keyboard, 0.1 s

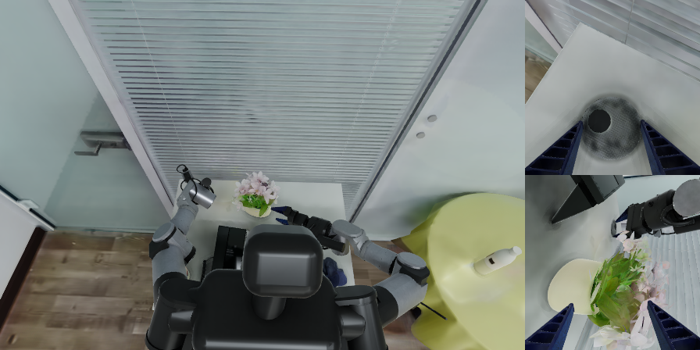R 65 1140 556, -84 35 41, -31 -94 16, 75. L -306 1266 724, -27 82 51, 88 -1 47, 61. Camera 1278, 1 83 55, 100 -1 0

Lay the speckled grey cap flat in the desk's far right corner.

L> r4 x23
